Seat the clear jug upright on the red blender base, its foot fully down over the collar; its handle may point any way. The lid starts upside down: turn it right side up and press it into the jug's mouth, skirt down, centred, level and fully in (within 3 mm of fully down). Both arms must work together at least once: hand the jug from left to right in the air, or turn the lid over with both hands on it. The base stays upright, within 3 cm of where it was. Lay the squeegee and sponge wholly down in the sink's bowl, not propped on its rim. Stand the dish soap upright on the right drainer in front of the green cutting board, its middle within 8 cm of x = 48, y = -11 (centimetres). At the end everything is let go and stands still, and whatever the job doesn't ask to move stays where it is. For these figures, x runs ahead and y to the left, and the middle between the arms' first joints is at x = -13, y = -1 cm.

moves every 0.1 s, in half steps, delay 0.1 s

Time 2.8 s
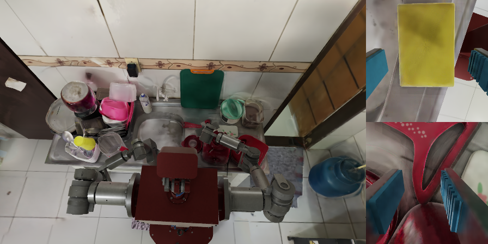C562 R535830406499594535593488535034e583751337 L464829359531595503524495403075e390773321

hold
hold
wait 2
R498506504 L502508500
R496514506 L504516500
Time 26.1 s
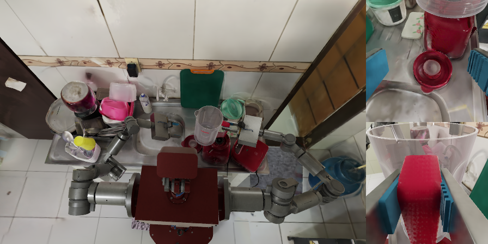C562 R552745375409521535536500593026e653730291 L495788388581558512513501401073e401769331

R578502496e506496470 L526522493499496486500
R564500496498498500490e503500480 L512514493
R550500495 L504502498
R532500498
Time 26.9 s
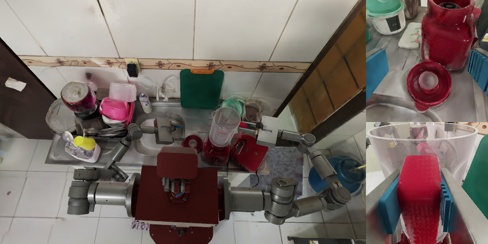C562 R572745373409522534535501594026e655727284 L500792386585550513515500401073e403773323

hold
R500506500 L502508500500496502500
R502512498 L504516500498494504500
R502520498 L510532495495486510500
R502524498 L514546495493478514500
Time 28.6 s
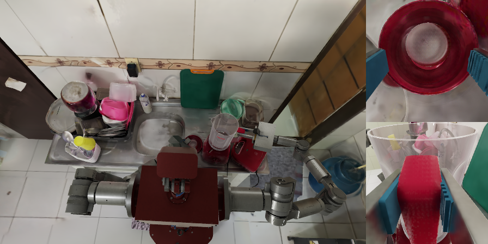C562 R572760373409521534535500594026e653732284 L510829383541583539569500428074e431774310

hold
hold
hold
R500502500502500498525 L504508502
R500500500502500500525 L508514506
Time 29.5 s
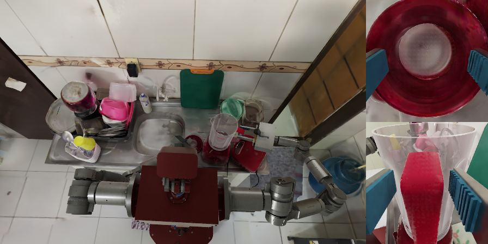C562 R574760372408522534535500594050e654731283 L513836385541583539570500428074e431772316

R545490485 L511526513
R539490486 L513518511
R528494490 L506512508
R518496495 L504506506e499492516
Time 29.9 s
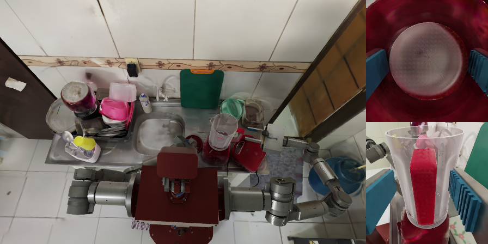C562 R583758369408522534535500594050e655728280 L516841388541583539569500428074e433770320

R508498498 L502504502500500500460e497494516
L502500502500500502460
L500500500500500500460
L500500500500500500460
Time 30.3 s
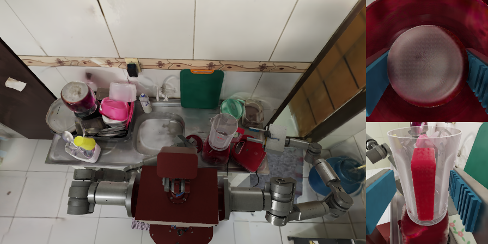C562 R584758368408522534535500594050e655727279 L516842389541583539570500428059e433769322

L498502500500500500460
L500500502
hold
R494492502496500502495 L496488500
R488482505492500502495 L494476500
R475460511484502505494 L484452503504500502490
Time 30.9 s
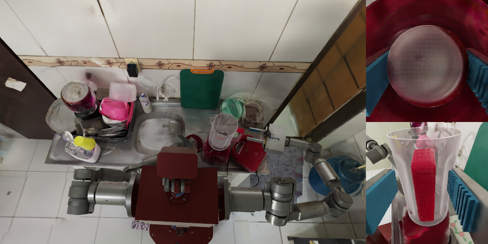C562 R584756368408521534535502594047e655727280 L516840389541583539569500428059e432769322

R465444516476504509495 L476432503508502504490
R457432520473504512493 L465412512529516514490
R453422523469504512495 L455392524549526523490
R451418523469504512494 L454382529555530525490
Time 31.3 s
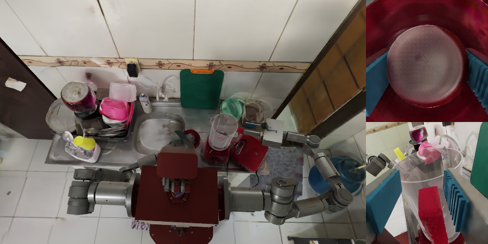C562 R576744372408521532537524590039e655726284 L510822391539578549563517424059e425771322

R451418525469504512495 L451386527558532527490e450514497
R449420523467504512494 L453390527558528533490e469516480
R447422523469506512495e487508555 L453392527558524537490
R443434523467508512500e483510553 L459400522556520543490
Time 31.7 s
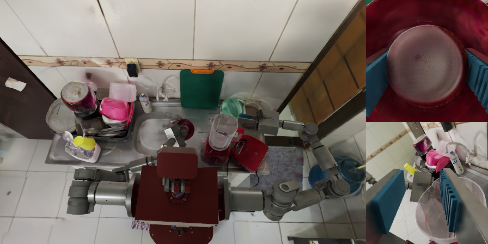C562 R565726377407520530536550578032e654724293 L500797397536560572535562430059e417774321

R437446521463510514500 L463404520557516547490e511518451
R433466520459514512500 L467414516555510551490e521516447
R427478522455516513500 L469420516555506557490
R421492522451520511500e469514560 L473422514553502561490
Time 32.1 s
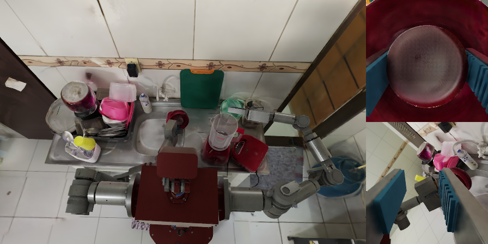C562 R551716382408520533536576554031e651724304 L492777402526537589498593463059e418777313

R415504521451522511500 L475424513552498563490e519504475
R413512521451522511500 L477430511546492566490e523500483
R413518521448524509500 L476432509542488568490
R409520519447524511500 L480436509538482568490
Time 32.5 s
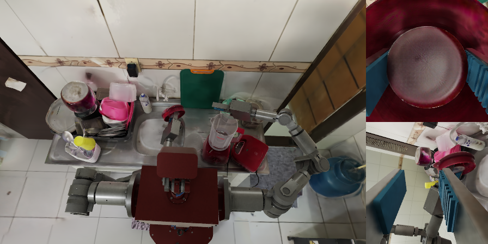C562 R533718387412527539534593511031e642728319 L486761404512511599451587496059e422778309

R407520519447524511500 L482434509538478570490e527488513
R411518519448522509500e394530578 L484436507536474570490e529488510
R415516519451522511500 L484440505534470570490
R426510510459518510500 L488450505527474563490
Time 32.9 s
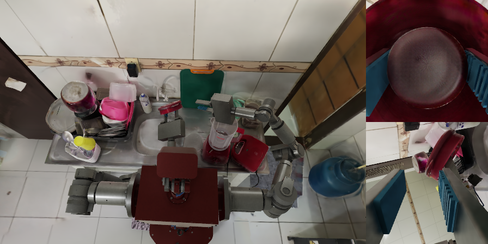C562 R514722391417537542523591466031e624732335 L482748406495485599412548503059e426775313

R444512509466514506500e418516535 L488454505525476555490
R462506506478508505500 L492468502518484537490e506498498
R474502501488504503500 L496480502511492521490e507504484
R490502501494502500500e476510505 L498494502503496510490
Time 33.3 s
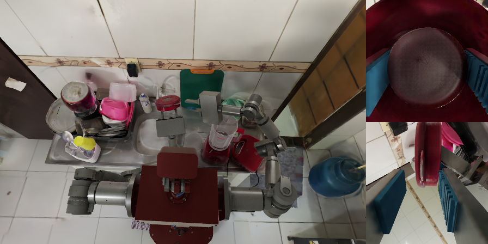C562 R504724393419542541516582445031e609735342 L479739407489465593401515494059e428773317

R496500498e484512501
hold
hold
hold
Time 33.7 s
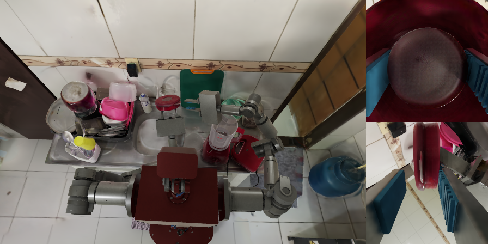C562 R503724394419543541515581444031e606736343 L479739407489465593401512493059e429773316

R494502502
R488502505500502502500
R477506511e462522502
R469510514498504502500e448526503
R466512510
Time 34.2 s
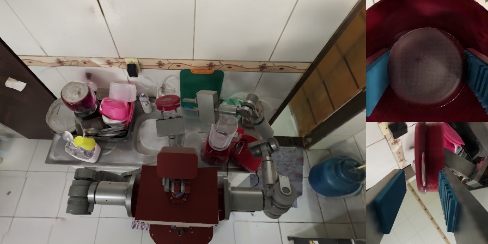C562 R500725395420542542513582444031e602738343 L479739407489465593401512493059e429773316

R473510512
R481510511
R482508509e462520496
R488504505e462524494
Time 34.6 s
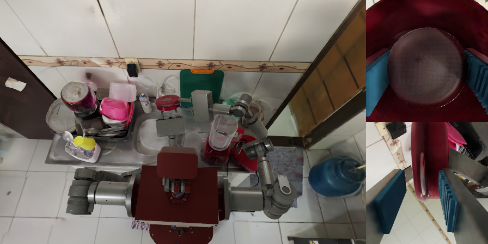C562 R495728398420542543512581443031e596740343 L479739407489465593401512493059e429773316

R492504500
R496502500500500500470
R498500502500500500470
R500500500500500500493e486510497
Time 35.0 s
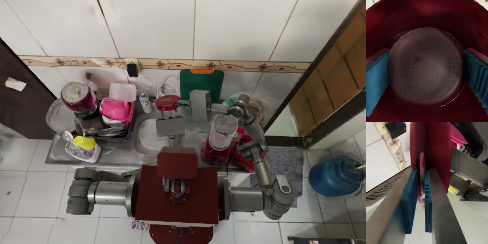C562 R493728398420542542513581443005e591742343 L479739407489465593401512493059e429773316

Re486510495
hold
hold
hold
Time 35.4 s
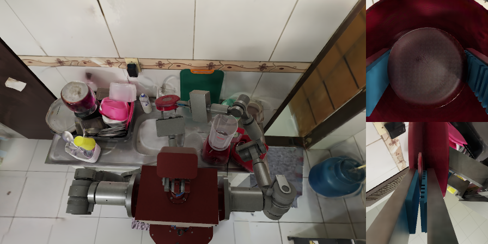C562 R493729398420542542513581443003e590743342 L479739407488465593401512492059e429773316

hold
L500500500500500500516
L500500500502500500516
L498500500502500500509
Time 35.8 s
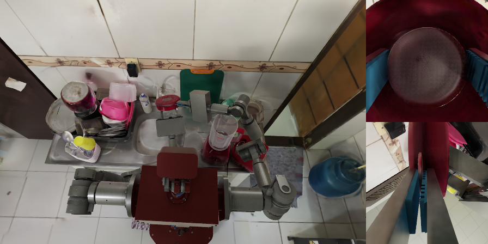C562 R493729398420542542513581443003e590743342 L479739407489465593401512493070e429773316

hold
hold
hold
L502508494
L503516486
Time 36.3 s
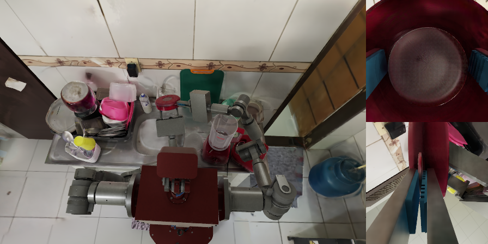C562 R493729398420542542513581443003e589743342 L480739407489464593401512493075e429774315

R500498504 L506532472
R498494504e484504499 L508546460e509514451
R496488508e478500501 L500550466497502490500e509514447
R497484510 L491552474495504480500
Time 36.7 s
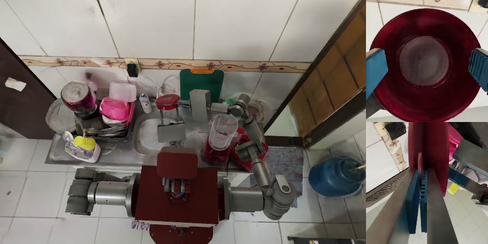C562 R493728399420543542513581443003e588744342 L481746400489464593401514494075e429775310

R516482505502498506498 L468546502489510453500
R534480500507496510498 L447540527486516429500
R577484488515494517498 L442536537486518421500
R613486476523490525498 L440534539483518417500
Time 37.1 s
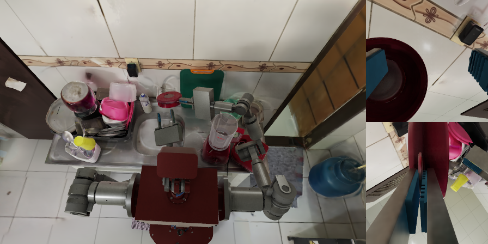C562 R498724399416536542510584447003e590746340 L473755402485477596415553500075e426778304

R625490471524490527498e560584419 L440536541484516419489
R627492471522492529498e548572417 L442536541485512417489
R622496469521490523498 L444538543483506417486
R616502468519490515498 L445538547483502415489
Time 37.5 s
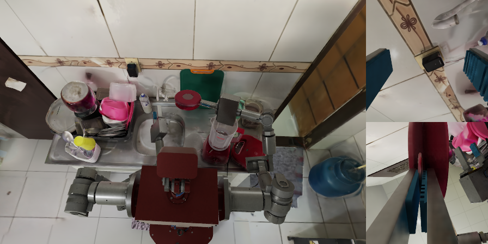C562 R524721393409511539496594465003e603761325 L460763411488498599465594497063e418780303

R598516467516492499498 L449540549481496415485
R586528467513494487498 L451540549479494417488
R584530465513496483498 L453536551481490415492e480494537
R582532465513494483498 L455536551481486417495e475490549
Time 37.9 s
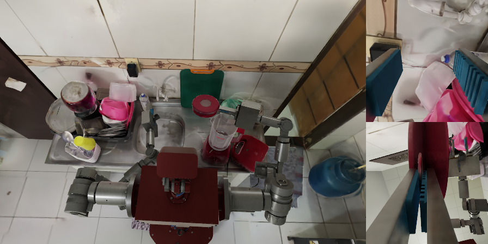C562 R545724385407508535500597477003e613764316 L449772422491520598529594483046e416780303

R584532465513494483498 L457532554480480419500
R584530465513496483498e560484463 L459534554478476419500
R572528470511496483498e554482465 L459532556478470421500e503478558
R565526472509496485498 L465532556478468421500e492472571
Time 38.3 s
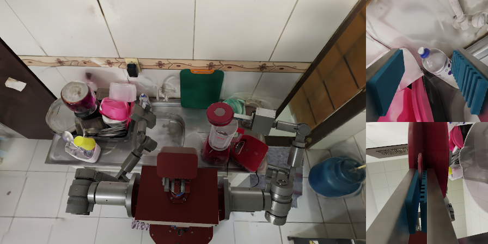C562 R563731378407517532513598488003e624762309 L440779433494540591581555481043e417777313

R545516481508498492498 L471524552480472431500
R529510488504498494498 L472522546481472439500
R512504495 L480514531488480461500e484478543
L489508519493490476500e464488532
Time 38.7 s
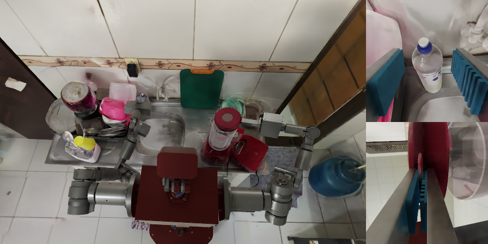C562 R572735374407521531520598492003e629760305 L434784444499554584600507496043e417772324

L495504510495496490500
hold
hold
hold
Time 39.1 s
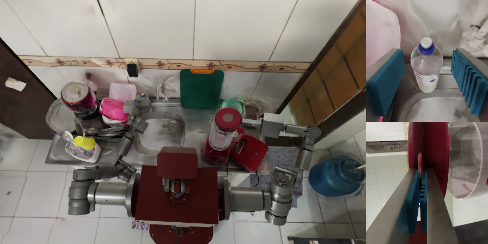C562 R572735374407522531520598492003e629760305 L433786445501557582600500499043e414770328

hold
R500508498 L498502502
R498516498502502498498 L498504506
R494524498 L499508512
R490526499502502498498 L499512518e473494516
R484520503502502500498 L499516522e469490520
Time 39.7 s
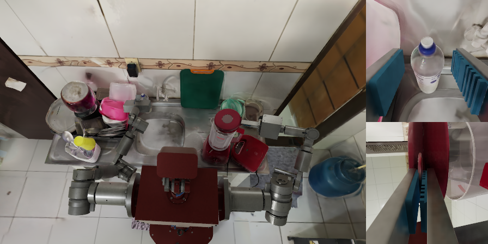C562 R571738374408523532522597493003e628762303 L433787447500558582600500500043e413769329

R480514505502500504498 L497518526
R492518502505500512498 L499516524
R504526498507500518498 L499514522
R508532496505500520498 L499514520
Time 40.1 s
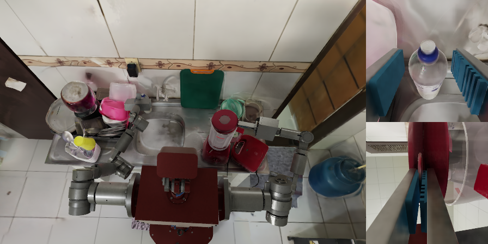C562 R569742374407516533516599497003e624766300 L433791452500558582600500500043e410767333

R506530498503500520498 L499512520e487490515
R504526498503500514498 L499510516e485490515
R504526498500500508498 L499510514
R504524500498500506498 L501508512
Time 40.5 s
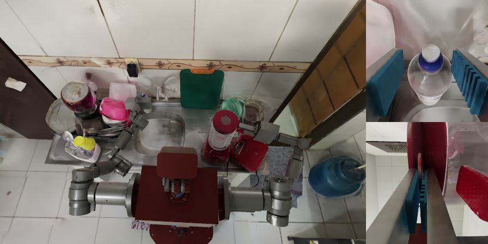C562 R571746374406502534504600504003e619770295 L432794456500558582600500500043e408765335

R502522500 L500504508
R500520498494500502497e503500490 L498502504
R500516498 L500502502
L500502502500500500460
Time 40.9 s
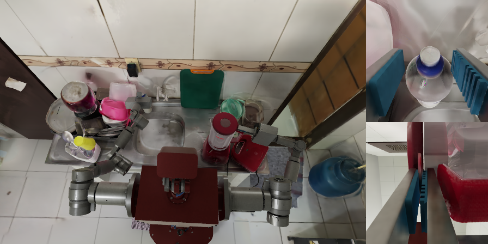C562 R570751374406501533501600500004e618771294 L432795457500558582600500500043e408764336

L500502502500500500460e488496505
L500500502500500500476e488496505
L498500502500500500477
L500500500500500500477
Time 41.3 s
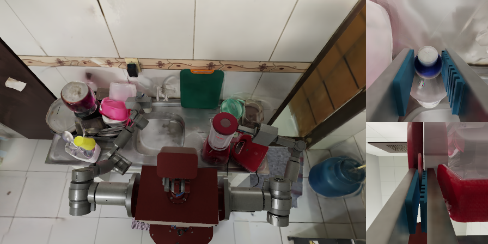C562 R570751374406501534501600501003e619771293 L432795457500558582600500500024e407764337

hold
R500500500500500500514 L500494498
R500500500500500500510 L498488496
R506500498 L499474486
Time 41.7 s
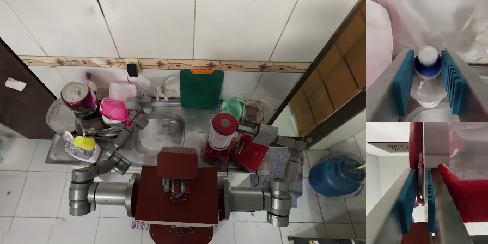C562 R570751374406501533501600501012e619771293 L432795457500558581600500500024e407764337

R512500495 L503466478
R524498493 L509476439500506500490
R533498488 L515486403500510500490
R539496486 L522502389500510500490
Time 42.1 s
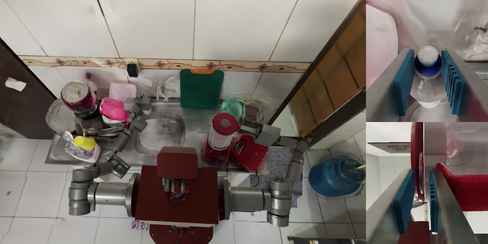C562 R574751373406501534501600501013e620771293 L433788447502558582600500497024e405768332

R543496486 L528498386500512500490
R537498488 L549502403498516500490e485528447
R529498488 L568502420500518500490e494518464
R520498493 L591498445500520500490
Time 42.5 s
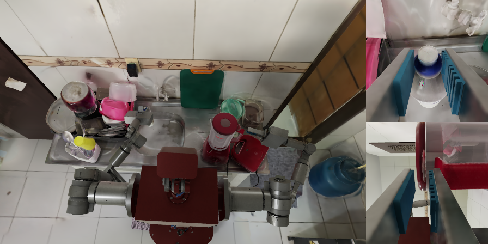C562 R582751370406501534501600500013e624769291 L442788425511558581599501487024e403775319

R512498495 L608502462500524500490
R506498498 L617498480500524500490
L622498491500524500490
L624496505502526498490
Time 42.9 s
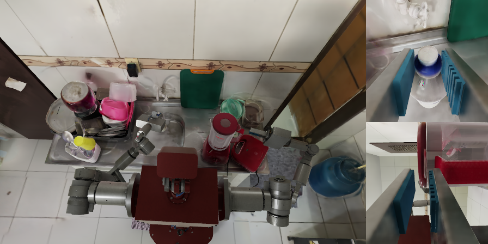C562 R585751369406501534501600500013e626768291 L465789418524559577595501470024e408775319

L625498515500526500490e533470552
L622500527500524500490e534460564
L624498537502524500490
L618498538500522500490
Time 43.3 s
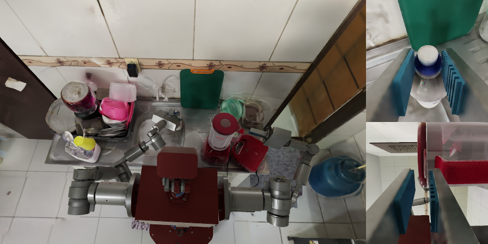C562 R585751369406501534501600500013e626768291 L492790422538559571588501452024e417769330

L624494537500524498490
L612500532502522498490e547432555
L602502532502518500490e549426551
L565512520500510500490
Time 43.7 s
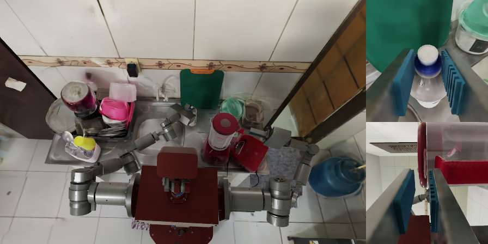C562 R585750369406501534501600500013e626768291 L516791430549559564579500439024e427757340

L539516510500506498490
L522518507
L512518505
L508512502
